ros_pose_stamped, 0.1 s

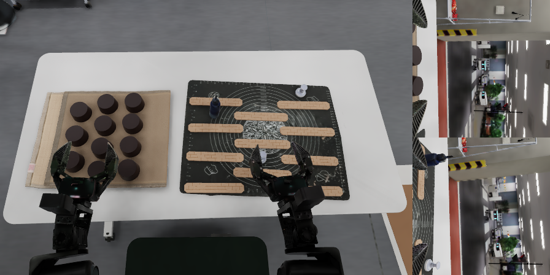R 434 -203 154, 99 11 -8, 10 -99 -7, 94. L 438 278 163, 100 -4 0, -4 -100 0, 94. Camera 152 -1 854, 38 -3 -93, -2 -100 2
right_pose: {position: {x: 0.4336, y: -0.2028, z: 0.1543}, orientation: {x: -0.734, y: -0.013, z: -0.677, w: 0.060}}
right_gripper: {position: 0.0936}
left_pose: {position: {x: 0.4376, y: 0.2775, z: 0.1630}, orientation: {x: 0.707, y: -0.016, z: 0.707, w: 0.014}}
left_gripper: {position: 0.0936}

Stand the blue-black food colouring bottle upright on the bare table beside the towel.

right_pose: {position: {x: 0.4334, y: -0.2028, z: 0.1523}, orientation: {x: -0.738, y: -0.014, z: -0.672, w: 0.060}}
right_gripper: {position: 0.0559}
left_pose: {position: {x: 0.4391, y: 0.2739, z: 0.1628}, orientation: {x: 0.711, y: -0.018, z: 0.703, w: 0.016}}
left_gripper: {position: 0.0663}
